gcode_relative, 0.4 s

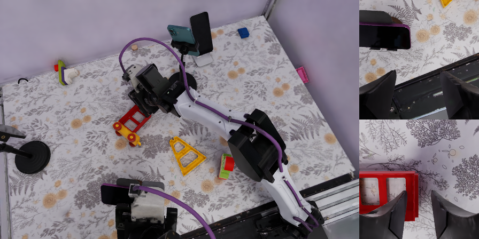R 500 15 32, 47 45 -76, 56 -82 -14, 36. L 136 70 205, 56 -22 -80, -38 -93 -1, 61. Camera 149 -6 782, 33 -10 -94, -30 -95 0

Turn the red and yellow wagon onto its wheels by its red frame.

T1 G91 G1 X0.8 Y-1.6 Z0.3 A0.1 B-0.1 C0.0 S35.7
T2 G91 G1 X0.0 Y0.0 Z0.0 A0.0 B0.0 C0.0 S60.9
